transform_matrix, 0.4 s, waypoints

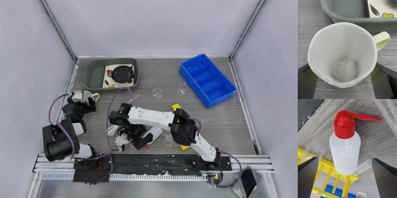R 122 40 81, -19 -18 -96, 67 69 -26, 86. L 335 389 77, 97 2 -26, 2 -100 -1, 76. Camera -171 -10 951, 51 3 -86, 1 -100 -2
right matrix: -0.715 0.671 -0.193 0.122 0.699 0.693 -0.178 0.040 0.015 -0.262 -0.965 0.081; gripper: 0.086
left matrix: 0.256 0.015 0.966 0.335 -0.003 -1.000 0.017 0.389 0.967 -0.008 -0.256 0.077; gripper: 0.076

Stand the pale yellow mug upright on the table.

right matrix: -0.715 0.672 -0.194 0.122 0.699 0.693 -0.175 0.040 0.017 -0.261 -0.965 0.081
left matrix: 0.279 0.009 0.960 0.333 0.009 -1.000 0.007 0.387 0.960 0.007 -0.279 0.072; gripper: 0.041
